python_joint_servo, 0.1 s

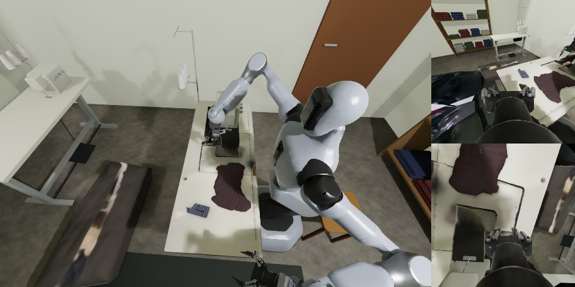R joints -118 -45 65 105 33 -28 -48, 470 -260 136, 17 -3 -99, 96 23 16, 39. L joints 134 -53 -110 -123 -51 34 49, 294 448 286, 74 -30 -60, -37 -93 1, 90. Camera 378 507 1152, 4 -60 -80, -100 -7 0
right.servo_j([-2.051, -0.793, 1.130, 1.834, 0.572, -0.486, -0.829])
right.gripper.move(0.039)
left.servo_j([2.330, -0.918, -1.923, -2.155, -0.890, 0.599, 0.862])
left.gripper.move(0.090)

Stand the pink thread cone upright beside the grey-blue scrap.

right.servo_j([-2.043, -0.800, 1.105, 1.793, 0.579, -0.505, -0.870])
right.gripper.move(0.040)
